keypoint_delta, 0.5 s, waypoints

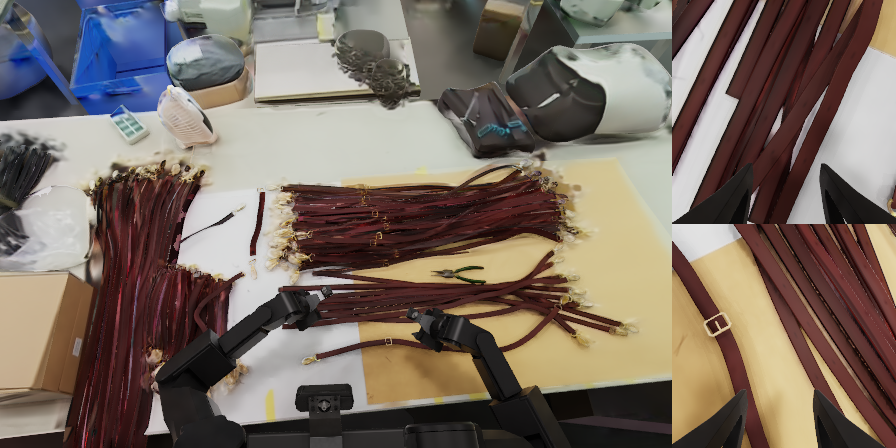R 215 1160 311, -41 86 30, 44 -10 89, 43. L -87 1177 363, 35 92 19, 47 0 -89, 43. Camera 1245, -2 87 49, 100 2 0

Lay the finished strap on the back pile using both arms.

R505503495536514434503526454 L574494413490503463517504483
